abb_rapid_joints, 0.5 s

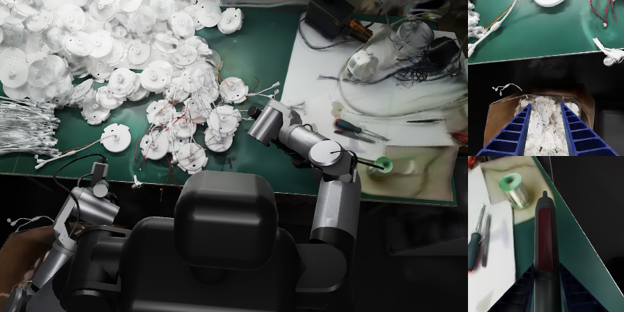R joints -78 -28 91 -55 -66 96 77, 393 -302 84, -14 -71 -69, -92 35 -17, 33. L joints 24 40 3 -142 16 89 73, 218 391 103, 34 27 -90, -3 -96 -29, 43. Camera -39 -38 1320, 33 1 -94, 7 -100 1
T_ROB_R: MoveAbsJ [-78.2,-28.1,91.2,-54.9,-65.8,96.3,76.8], vmax, fine, tool0;
T_ROB_R: g_MoveTo 33.5;
T_ROB_L: MoveAbsJ [23.8,40.2,2.6,-141.8,16.1,89.3,72.8], vmax, fine, tool0;
T_ROB_L: g_MoveTo 42.7;

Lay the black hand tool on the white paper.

T_ROB_R: MoveAbsJ [-81.2,-37.5,99.0,-73.1,-52.5,83.3,62.9], vmax, fine, tool0;
T_ROB_R: g_MoveTo 0.0;
T_ROB_L: MoveAbsJ [2.7,34.5,-13.1,-136.5,13.9,93.3,74.0], vmax, fine, tool0;
T_ROB_L: g_MoveTo 44.3;
